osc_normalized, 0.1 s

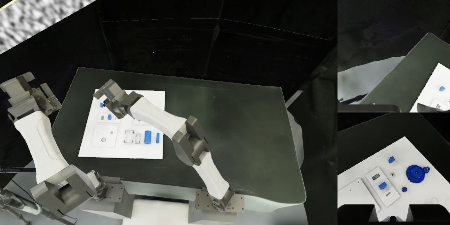R 324 209 117, 42 50 -76, 82 -56 8, 10. L 241 455 234, 55 48 -68, 66 -75 1, 72. Camera -118 -25 899, 51 2 -86, 7 -100 3

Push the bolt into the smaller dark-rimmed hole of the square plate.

[-0.046, 0.052, 0.001, -0.025, -0.001, 0.036, 1.00, -0.002, 0.002, 0.000, 0.000, 0.000, 0.000, -1.00]
